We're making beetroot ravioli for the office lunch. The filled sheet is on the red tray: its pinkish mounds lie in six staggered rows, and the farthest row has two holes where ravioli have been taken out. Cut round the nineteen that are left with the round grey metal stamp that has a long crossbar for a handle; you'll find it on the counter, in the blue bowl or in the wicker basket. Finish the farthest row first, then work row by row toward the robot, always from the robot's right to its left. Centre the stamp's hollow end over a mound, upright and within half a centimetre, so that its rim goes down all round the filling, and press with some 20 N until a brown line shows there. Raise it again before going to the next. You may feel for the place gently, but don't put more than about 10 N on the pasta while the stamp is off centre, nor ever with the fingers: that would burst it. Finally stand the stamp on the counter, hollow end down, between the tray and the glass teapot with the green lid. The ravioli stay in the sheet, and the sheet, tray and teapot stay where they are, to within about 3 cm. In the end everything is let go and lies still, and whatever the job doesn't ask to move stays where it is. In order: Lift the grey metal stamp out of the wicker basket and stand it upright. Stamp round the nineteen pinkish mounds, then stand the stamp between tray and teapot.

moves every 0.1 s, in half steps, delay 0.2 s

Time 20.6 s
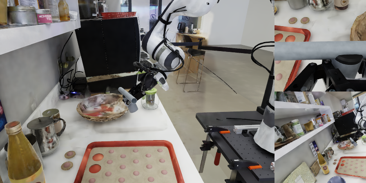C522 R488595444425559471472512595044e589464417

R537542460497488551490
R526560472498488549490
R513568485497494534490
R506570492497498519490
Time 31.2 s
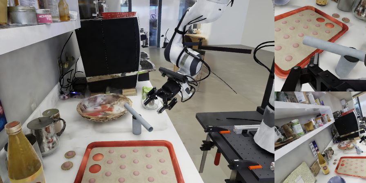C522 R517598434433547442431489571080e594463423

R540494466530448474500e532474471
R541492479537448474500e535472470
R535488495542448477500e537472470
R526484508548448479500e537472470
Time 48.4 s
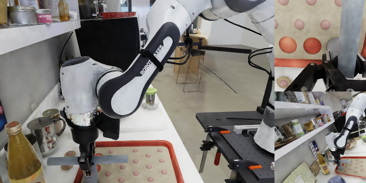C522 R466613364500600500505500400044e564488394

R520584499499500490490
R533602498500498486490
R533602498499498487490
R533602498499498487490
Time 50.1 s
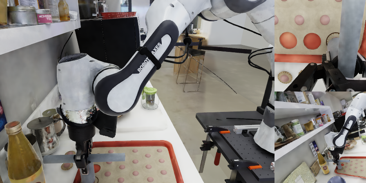C522 R463609364498600500505500400044e565486394

R595474617503490499490
R587484633503502499490
R577486633502508501490
R556486624502510501490
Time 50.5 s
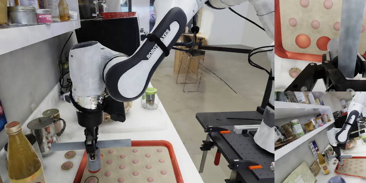C522 R470605376497600501511501401044e570479398

R541486614500512500490
R532484589500510500490
R526486568499506502490
R523492537
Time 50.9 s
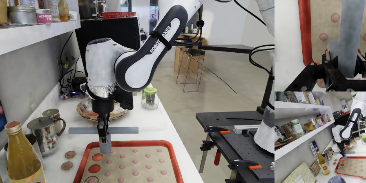C522 R474605395498600502502502400044e574475404

R524498514
R523506501498496499490
R521510497
R518520498497496498490
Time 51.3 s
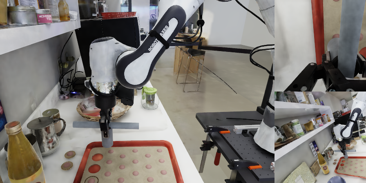C522 R474605400497600502499502400044e574475406

R514528497
R512536496495496497490
R509538497495496497490
R507528500
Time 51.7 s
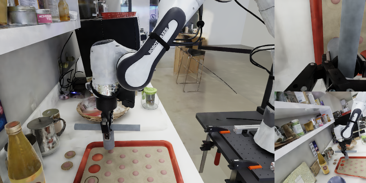C522 R475607399498600502499502400044e574476406

R502516501
R499504504
R498498503
R498498503
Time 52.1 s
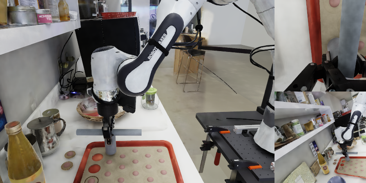C522 R477612399500600501498501400044e572478407

R501502503
R501506503
R502508501
R501508498
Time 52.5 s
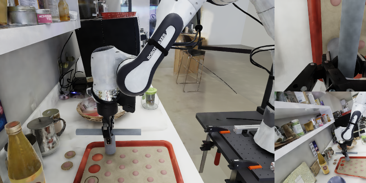C522 R476612399500600500499500400044e572478407

R502506497
R501502496
hold
hold
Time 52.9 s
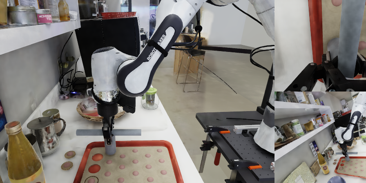C522 R476613400500600500499500400044e572478407

hold
hold
R501508496499500497490
R499518497
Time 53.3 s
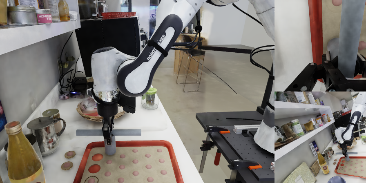C522 R476613400500600500500500400044e571478407

R499524497
R502528497499500494490
R508540496499500494490
R513552495498500492490
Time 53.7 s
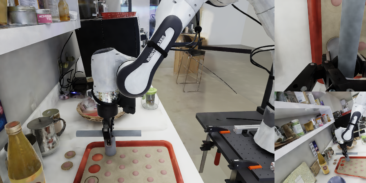C522 R476613399500600500500500400044e571479407

R522566493498500489490
R533580491497500486490
R533578491497500486490
R533578491497500486490
R533578491497500486490
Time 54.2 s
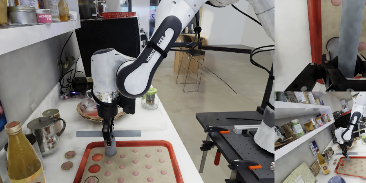C522 R476614399500600500500500400044e571478407

R533578491497500486490
R533578491497500486490
R533578491497500486490
R533578491497500486490
R533578491497500486490
R515528496499500494490
R499480502502500501490
R501454503502500504490
R501430506503500507490
R506432492503496507490
R513444477504494505490
R525466449503490499490
R529486428504486498490
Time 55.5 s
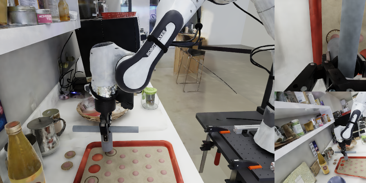C522 R473608399497600500501500400044e573477407

R531500429505486496490
R529508440505488496490
R523518465506492494490
R518526488506498494490
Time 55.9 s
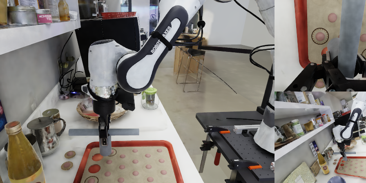C522 R474606387496600498508498400044e574475404

R513534502506500494490
R509536508506500494490
R504530508505500496490
R499522509
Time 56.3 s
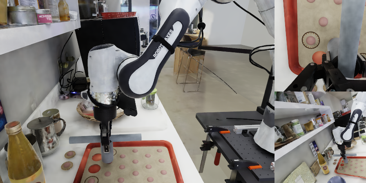C522 R476609384499600498509498400044e573476403

R494514508
R493508510
R493504510507500500490
R495502511507500500490
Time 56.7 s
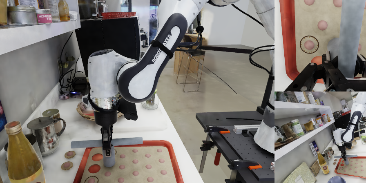C522 R477613384500600497509497400044e571478403

R496502509507500500490
R499502509
R501502506
hold
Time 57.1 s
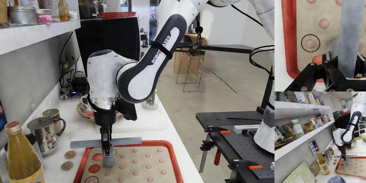C522 R476613385500600499510499401044e571479403

hold
hold
hold
hold
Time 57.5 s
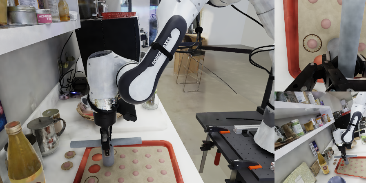C522 R476613385500600500509500400044e571479403

hold
R502506501
R502514501498502499490
R503522499498502496490
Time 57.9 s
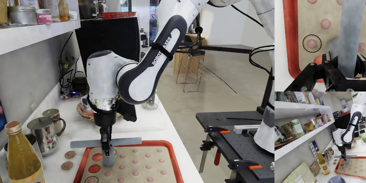C522 R476613385500600501509501400044e571479402

R504528498
R509542497497500493490
R515554496496500492490
R525568495497500491490
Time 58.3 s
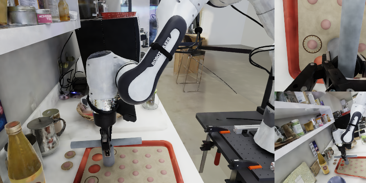C522 R477613385501600501509501400044e570479402

R535580495496500488490
R535578495496500488490
R535578495496500488490
R535578495495500489490
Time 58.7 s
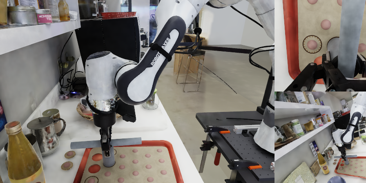C522 R476614385501600501509501400044e570479402

R535578495495500489490
R535578495495500489490
R535578495495500489490
R535578495495500489490
R535578495495500489490
R518530498497500498490
R502480504499500504490
R504456505500500507490
R504430508501498510490
R506432492501496510490
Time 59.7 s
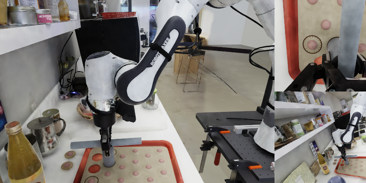C522 R476613385501600501509501400044e570479402

R510444478500494507490
R523468448501488503490
R527488424500484500490
R531502422498486499490
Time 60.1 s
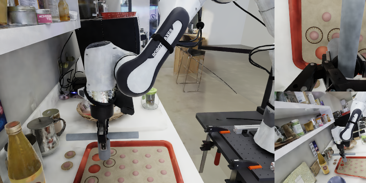C522 R473606384497600502510502401044e573476401

R530510431497488498490
R523520458498492496490
R516530480498496496490
R512536493
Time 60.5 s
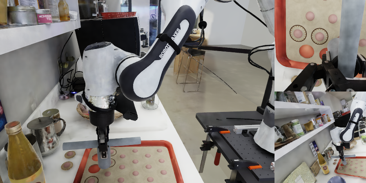C522 R476606373497600502517502401044e573476398

R505538496496500495490
R501530496
R496522495
R495514497
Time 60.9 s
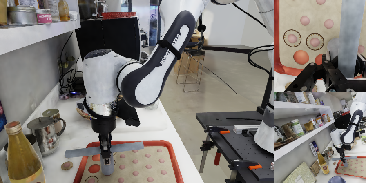C522 R478610372500600502518502402044e572477397

R495508497
R495504497
R495502497
R495502497
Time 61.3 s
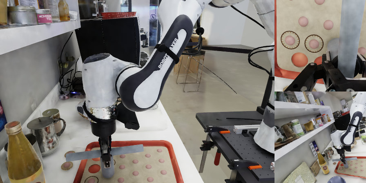C522 R478613372501600501518501402044e570479397

R497502498
R497502498
R497502498
R498500496
R498500496
R499500494
hold
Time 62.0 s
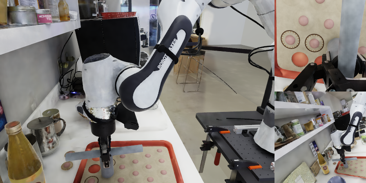C522 R477613372500600501517501401044e570479398

hold
hold
hold
hold
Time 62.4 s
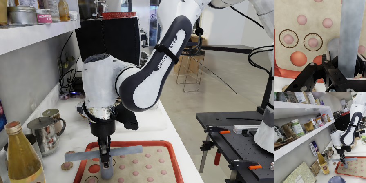C522 R477613371500600500517500401044e570480398

hold
R502508501
R501516498
R501524498499500497490
R501530498
R508542498499500494490
R514556497498500492490
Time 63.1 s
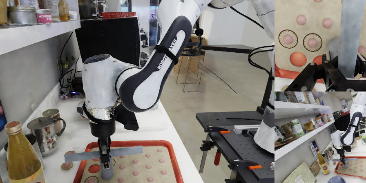C522 R477614371500600500517500401044e570480398

R524570497498500489490
R534584496499500487490
R534580496499500487490
R534580496499500487490
R534580496499500487490
R534580496499500487490
R534580496499500487490
R534580496499500487490
R534580496499500487490
R534580496499500487490
R520530499499500494490
R505480503501498503490
R506456506502498504490
R507430507503498507490
R504430493503496507490
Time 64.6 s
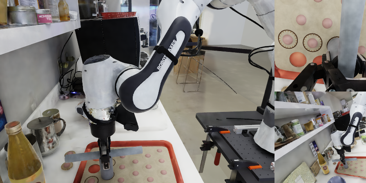C522 R477614371500600500517500402044e570480398

R507442478504492505490
R518466452504488501490
R526486433504486498490
R530500434503486495490
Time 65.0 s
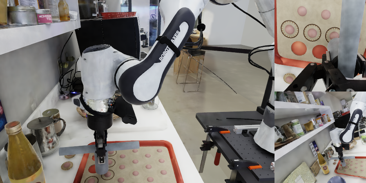C522 R474606369495600499519500402044e572477398

R530508441504488493490
R525522466504494493490
R516532487504498493490
R510536499504500493490
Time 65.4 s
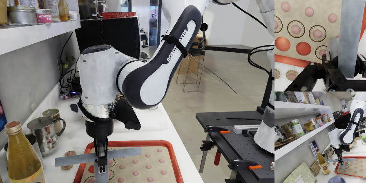C522 R477606357496600498527499404044e572477395

R503536502504502493490
R498528503503502495490
R495520504
R495512504
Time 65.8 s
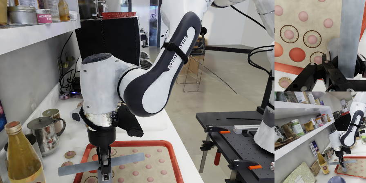C522 R479611357499600498527499404044e570479394

R495506504
R495502504
R497500505
R497500505
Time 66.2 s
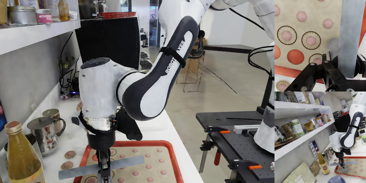C522 R478613356500600498527498404044e569481394

R497500505
R497500505
R498500506
R499500504
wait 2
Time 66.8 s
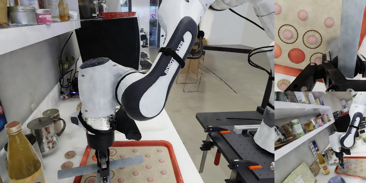C522 R478613357499600499527499404044e569481394

hold
hold
hold
R502510501
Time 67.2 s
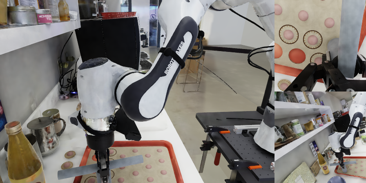C522 R478613357500600500527500404044e569481393

R501518498499500497490
R502524497
R503530495498500496490
R509542497499500494490
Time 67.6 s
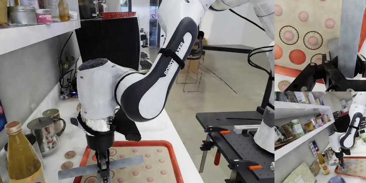C522 R478613357500600500526500403044e569481393

R515556496498500492490
R525570495498500489490
R536582497499500487490
R537578496498500489490
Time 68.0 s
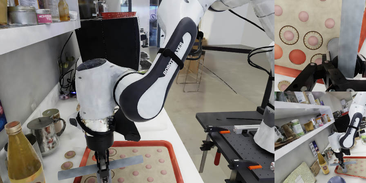C522 R478614357501600501526500403044e568482393

R536578497498500489490
R534578496498500489490
R534578496498500489490
R534578496497500491490
R534578496497500491490
R534578496497500491490
R534578496497500491490
R518530498497500498490
R502480501498500506490
R503456502499498509490
R504430505499498512490
R527426528499502512490
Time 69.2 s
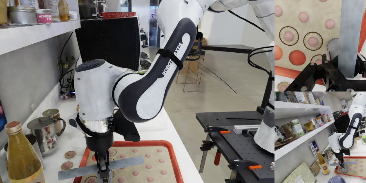C522 R478613357502600501526501404044e569481393

R553434550501504510490
R575456586500510507490
R584474615499516504490
R582486630498520503490
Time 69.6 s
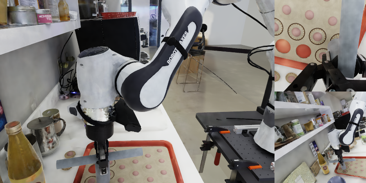C522 R479605361498600503525503403044e573476395

R576490631495522504490
R555488619495522504490
R538486608494520506490
R525484582494516506490
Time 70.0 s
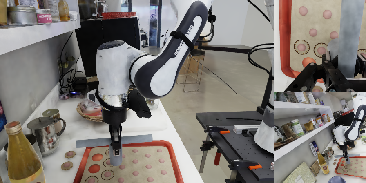C522 R487605382498600504514505401044e579470400

R517486560494512506490
R516492530492506504490
R516498508492502504490
R515506496493498503490
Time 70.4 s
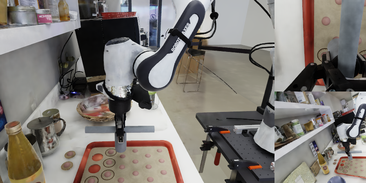C522 R488604394498600505505505400044e581468403

R513514492493498503490
R511522491492498502490
R509532490492498502490
R505538489490498501490
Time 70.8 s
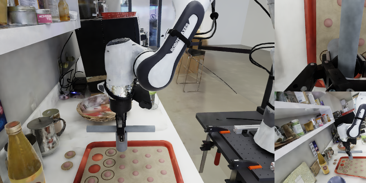C522 R489606395499600504504505400044e581468404

R502540489491498499490
R501530491492498502490
R494518494493498503490
R492506494492498504490
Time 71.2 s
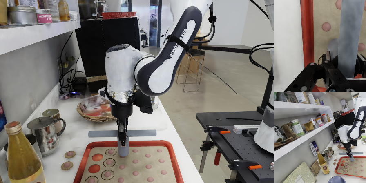C522 R490611394501600503504503400044e579470404

R493500496492498504490
R493500496492498504490
R493504496493498503490
R497508498494498501490
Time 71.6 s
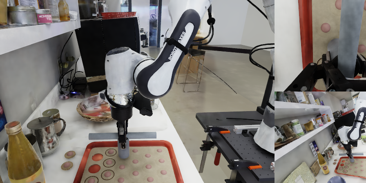C522 R490612393501600502504502400044e578471404

R499510497
R499508497
R498506496
R497502498
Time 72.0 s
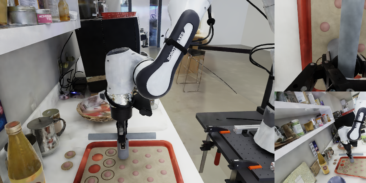C522 R490613393501600501504501400044e578471405

hold
hold
hold
hold
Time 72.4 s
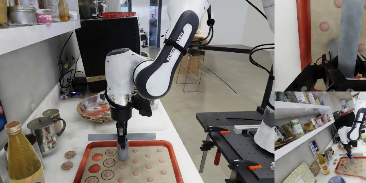C522 R489613393501600501504501400044e577472405

hold
R499508494
R498516496
R498522496498500499490
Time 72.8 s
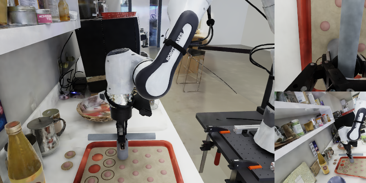C522 R489613393500600500505500400044e577472405

R499526497499502497490
R506536494499502494490
R512546493498502492490
R522560493498500489490
R530570491497500486490
R532568492499500487490
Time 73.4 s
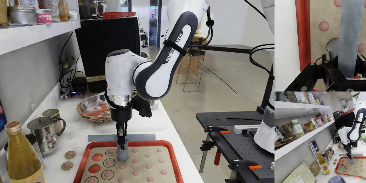C522 R489614393501600500505500400044e577472405

R532568492498500489490
R532568492498500489490
R532568492498500489490
R532568492498500489490
R532568492498500489490
R532568492498500489490
R532568492498500489490
R515524496501500496490
R499480502501500503490
R501454506503500507490
R503430507503500509490
R506430494504496508490
R515442481504494505490
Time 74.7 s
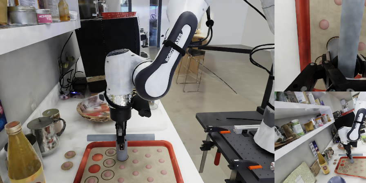C522 R488613393499600500505500400044e577472405

R526464455504490501490
R533484433504486498490
R533498433505486496490
R530506441505486496490
